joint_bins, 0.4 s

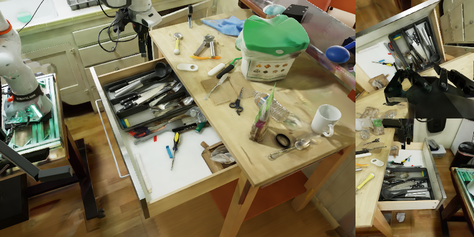R joints -3 0 -10 -119 6 119 3, 536 -97 149, 2 10 -100, 33 94 10, 72. Camera 317 -1094 861, 23 61 -76, 94 -35 0

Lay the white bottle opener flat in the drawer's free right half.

130 162 129 163 126 126 142 209
